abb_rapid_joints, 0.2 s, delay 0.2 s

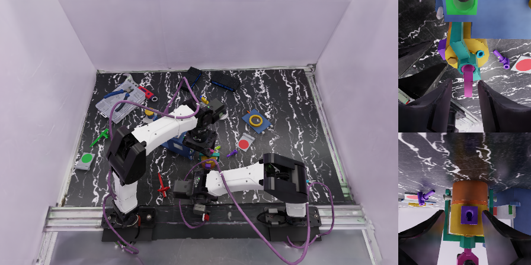R joints 82 109 69 -51 30 -88, 159 4 56, 49 -10 -86, 17 99 -2, 47. L joints -49 108 94 -75 -1 -113, 221 3 129, 0 0 -100, 90 -43 1, 31. Camera -178 29 962, 50 1 -87, -1 -100 -1
T_ROB_R: MoveAbsJ [82.1,109.3,68.9,-51.4,30.1,-87.8], vmax, fine, tool0;
T_ROB_R: g_MoveTo 46.6;
T_ROB_L: MoveAbsJ [-48.7,108.4,94.3,-75.5,-0.6,-113.4], vmax, fine, tool0;
T_ROB_L: g_MoveTo 30.8;

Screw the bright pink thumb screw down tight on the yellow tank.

T_ROB_R: MoveAbsJ [80.1,108.2,67.6,-47.7,30.0,-90.7], vmax, fine, tool0;
T_ROB_R: g_MoveTo 47.5;
T_ROB_L: MoveAbsJ [-48.8,108.2,93.7,-73.8,-0.7,-113.3], vmax, fine, tool0;
T_ROB_L: g_MoveTo 30.3;
